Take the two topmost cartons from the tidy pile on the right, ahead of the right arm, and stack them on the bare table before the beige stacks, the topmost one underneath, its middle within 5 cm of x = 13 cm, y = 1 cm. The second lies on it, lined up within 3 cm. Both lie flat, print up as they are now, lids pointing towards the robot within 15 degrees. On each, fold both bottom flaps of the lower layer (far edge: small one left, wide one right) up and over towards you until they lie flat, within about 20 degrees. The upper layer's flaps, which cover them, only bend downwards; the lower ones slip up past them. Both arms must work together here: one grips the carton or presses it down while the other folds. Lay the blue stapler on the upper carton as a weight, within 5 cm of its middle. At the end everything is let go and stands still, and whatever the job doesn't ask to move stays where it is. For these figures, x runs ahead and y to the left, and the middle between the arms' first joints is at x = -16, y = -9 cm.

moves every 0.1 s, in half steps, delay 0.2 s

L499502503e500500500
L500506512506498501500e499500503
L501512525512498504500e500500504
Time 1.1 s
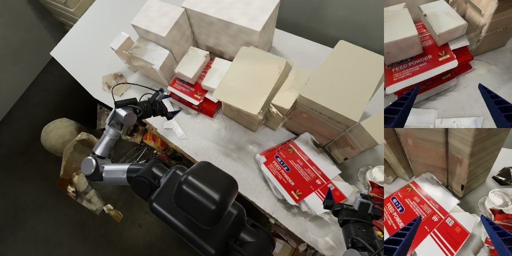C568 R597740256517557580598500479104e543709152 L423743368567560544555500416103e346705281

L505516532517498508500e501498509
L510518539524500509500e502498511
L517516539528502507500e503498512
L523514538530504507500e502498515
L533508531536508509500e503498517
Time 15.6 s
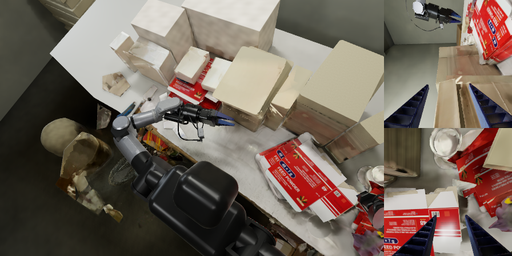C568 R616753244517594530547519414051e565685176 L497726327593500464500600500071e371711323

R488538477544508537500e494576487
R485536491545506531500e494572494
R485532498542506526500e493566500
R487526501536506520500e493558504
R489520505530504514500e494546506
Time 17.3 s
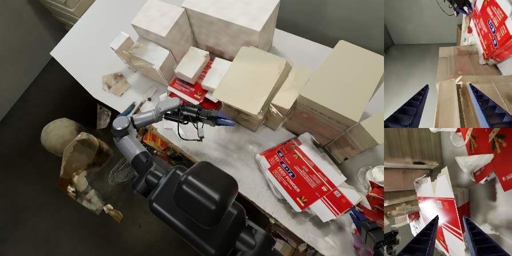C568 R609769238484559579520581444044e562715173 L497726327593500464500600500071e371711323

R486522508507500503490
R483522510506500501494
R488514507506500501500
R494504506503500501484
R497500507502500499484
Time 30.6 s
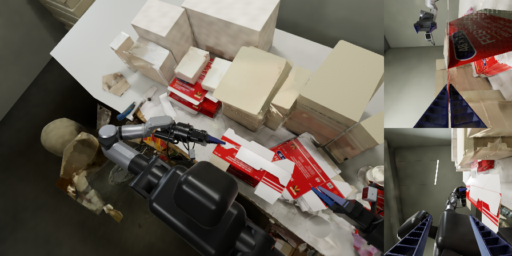C568 R559701258429500571500600500067e563716174 L485730305593505464496600503005e358704310

L466532514501498506496
L454540517503500505496
L444550523504500507496
L464532515503500505496
L464530515501500506496
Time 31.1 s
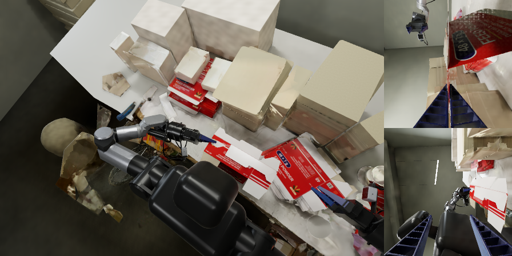C568 R559701258429500571500600500067e563716174 L473739309593510464492599506005e355701306

L451538516504500507496
L444550523505500509496
L465532512
L466532516501500506496
L454540521503500505496
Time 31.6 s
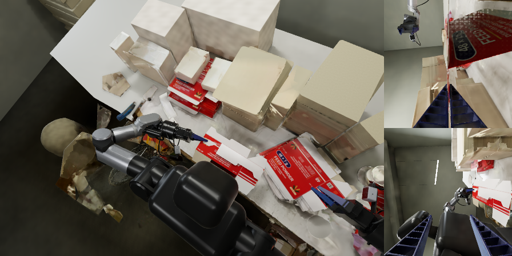C568 R559701258429500571500600500067e563716174 L463748313592516464487599509005e354699304

L448548527504500507496
L459540540
L471534556
L479526550
L489528551
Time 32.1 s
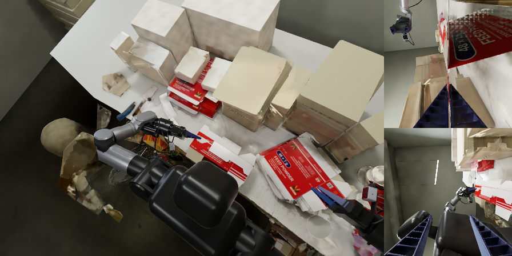C568 R559701258429500571500600500067e563716174 L453757321591520464483598511005e354702305

L493534558
L495530553
L499540545
L505554542
L505542532
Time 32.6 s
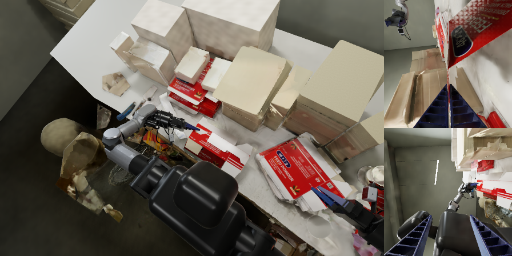C568 R559701258429500571500600500067e563716174 L450764334591520464483598511005e359714309

L503546517
L501562506499500503496
L500562500503498517514
L498546501509498530506
L496538498509500534514
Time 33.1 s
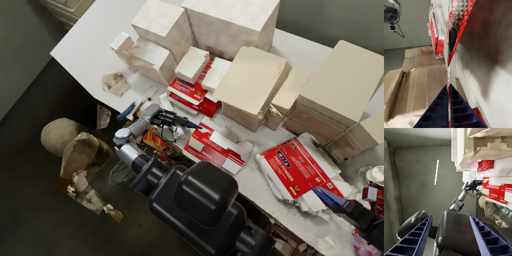C568 R559701258429500571500600500067e563716174 L452778340591523465480597512006e366724312

L496540493509500537508
L492536495509500534515
L490530495509500530510
L473518502503502517506
L457504510
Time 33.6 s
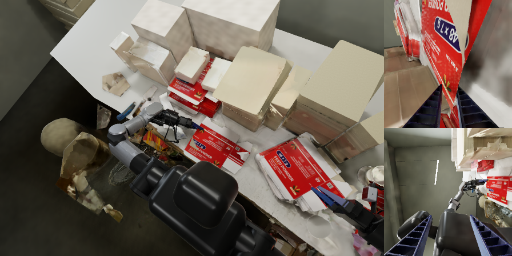C568 R559701258429500571500600500067e563716174 L450787341580552470452586519027e363714314

L456472516501500502510
L465440512501498502510
L500420500499500494513
L528420488495502489508
L556422477492502484509
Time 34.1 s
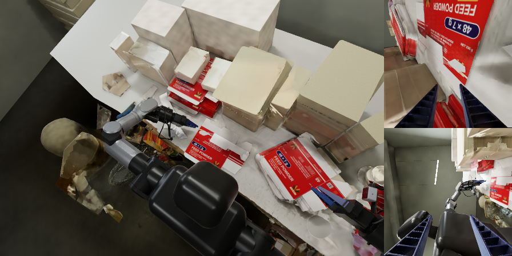C568 R559701258429500571500600500067e563716174 L443780344578555471449583520041e361705314

L574426471490500480505
L580428470491500477506
L581428471493502476500
L582426473493502476507
L582426473491502477505
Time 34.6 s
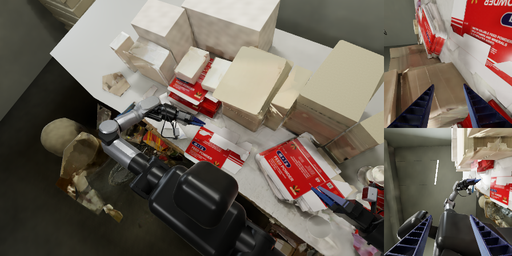C568 R559701258429500571500600500067e563716174 L459760339586539468463592514053e361701315

L582426473490502476507
L584426472492502475500
L581426471493500476506
L581426471491500477500
L580426470491502477506
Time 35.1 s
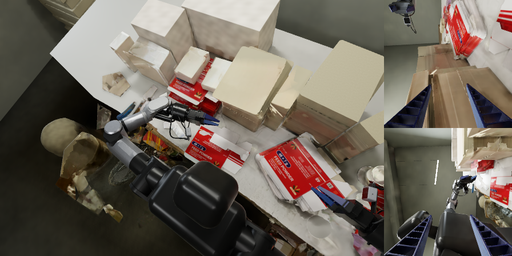C568 R559701258429500571500600500067e563716174 L480741333592518465484598506063e364708317

L581426471493502476505
L548458482496502486500
L514490489
L501504497
hold
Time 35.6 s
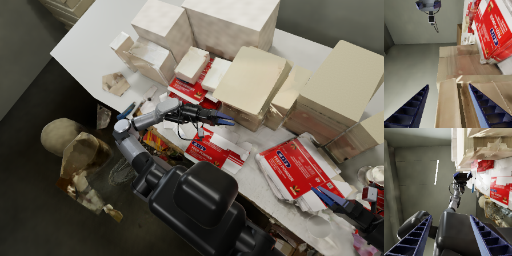C568 R559701258429500571500600500067e563716174 L497725328593500464500600501070e371717321

hold
L499504498
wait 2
R501504502496500498500e502496499
R501514506487502494500e502484496
R507530512474506488500e505468492
R512546516461512482500e504454488
R519560516450516476500e504440488
R529572513443518472500e506426494
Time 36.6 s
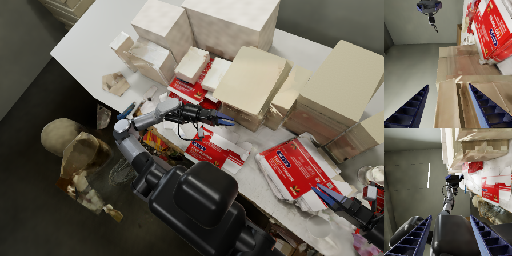C568 R561706260432514572506599486067e564711174 L497726328593500464500600500070e371717321

R540580508437520466500e507414500
R550584502434522458500e506408510
R560582498435522451500e505404523
R569574498439520446500e504402537
R574564502443516441500e505404553
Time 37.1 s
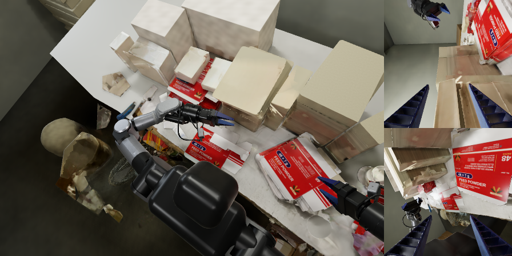C568 R572726262460570559525571434067e565691175 L497726327593500464500600500070e371717321

R573556509449510440500e505412570
R564546524457500437500e504424582
R551540544465492439500e501436593
R532538563473482444500e500448603
R507546580482474452500e498466607
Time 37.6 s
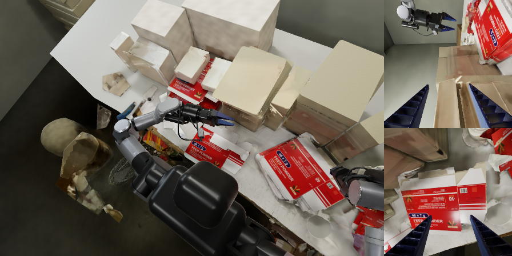C568 R592740266515596522540515410067e566669191 L497726327593500464500600500070e371717321

R478554591488466461500e497480605
R451562596491462470500e495494606
R427570594497460480500e493506600
R410576583501460490500e492514590
R399576569500462496500e491520581
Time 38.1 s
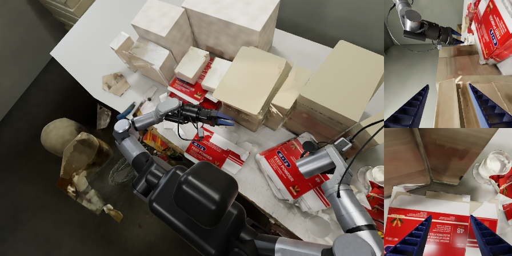C568 R590752289546586521562485423067e565662218 L497726327593500464500600500070e371717321

R399570553498466501500e491524569
R408560538499472506500e493522554
R429544522500480504500e494518536
R455528511500488504500e496512521
R479514504499494503500e498504508
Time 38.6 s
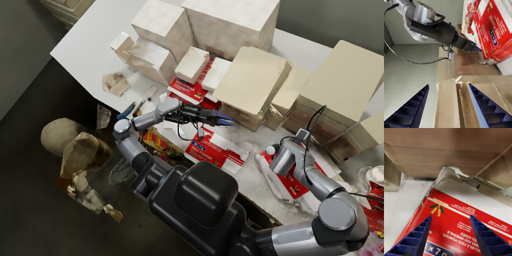C568 R568768305540585534581485444067e563666235 L497726327593500464500600500070e371717321

R494504499
hold
hold
hold
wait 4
R501504502
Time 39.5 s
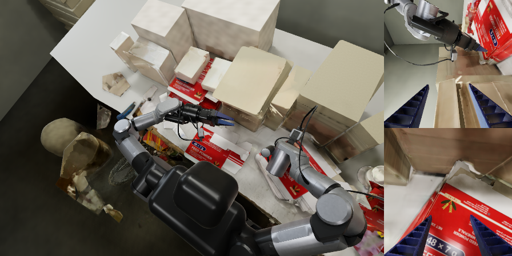C568 R563770305538585536584486447067e562667238 L497726327593500464500600500070e371717321

R501508502
R501512502
R501510502
R502510499
R502510499
R500512500
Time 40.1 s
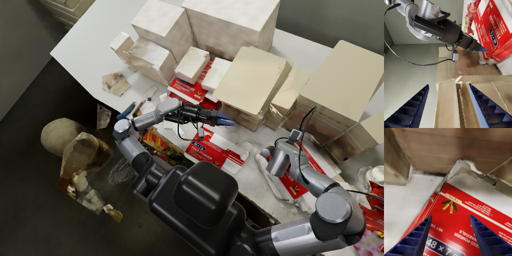C568 R563772306537585536584486447067e563668239 L497726327593500464500600500070e371717321

R500512500
R501512502
R501512502
R500500500
R500500500
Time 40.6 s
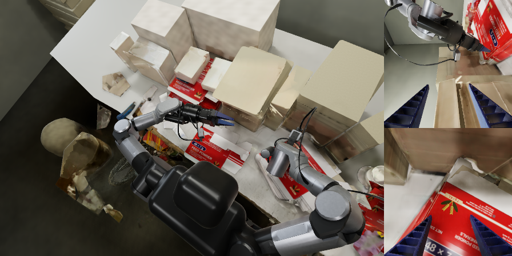C568 R564774306538585536584486447067e563669239 L497726327593500464500600500070e371717321

hold
hold
hold
R498500504
R494498506
R493496507
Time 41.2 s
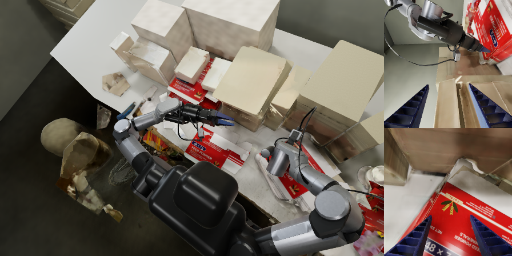C568 R564774306538585536584486447067e563669240 L497726327593500464500600500070e371717321

R493496507
R495496508
R495498508
R496498509
R495500510
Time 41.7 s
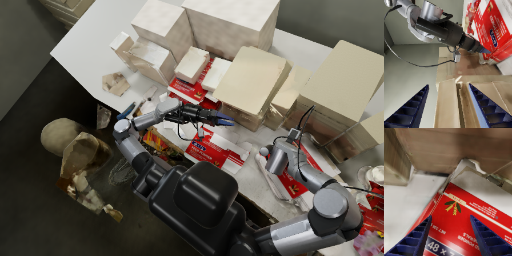C568 R562774307537586536584486447067e562669241 L497726327593500464500600500070e371717321

R495500510
R495500510
R499500506
R499502503e506512499
R500506500e508514498
